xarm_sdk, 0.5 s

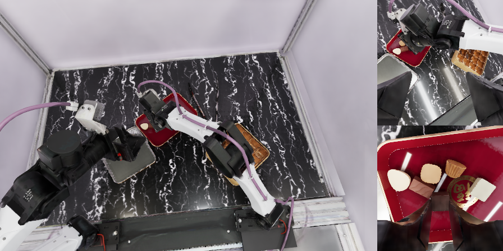R 404 47 30, 45 25 -86, 50 -87 1, 28. L 234 105 330, 74 -54 -40, -41 -83 37, 87. Camera -19 -45 915, 41 -3 -91, -9 -100 -1
right.set_servo_cartesian([403.8, 47.4, 29.7, 179.5, -30.8, 30.0])
right.set_gripper_position(273)
left.set_servo_cartesian([234.3, 104.8, 330.5, 137.0, -56.9, 11.8])
left.set_gripper_position(850)

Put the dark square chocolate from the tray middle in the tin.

right.set_servo_cartesian([391.1, 23.5, 77.6, 179.3, -30.3, 31.0])
right.set_gripper_position(133)
left.set_servo_cartesian([234.3, 104.8, 330.6, 136.9, -57.0, 11.9])
